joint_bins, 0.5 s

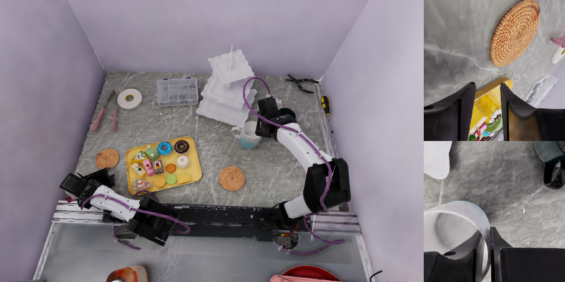R joints 19 87 62 -33 13 24, 341 -213 108, 56 -4 -83, -14 -99 -4, 9. L joints 69 35 14 -36 27 -57, 153 410 45, 60 29 -75, 66 35 66, 30. Camera -161 -13 972, 46 1 -89, 4 -100 1

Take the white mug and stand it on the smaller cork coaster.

168 152 165 94 156 178 0 92 156 170 104 114 107 98
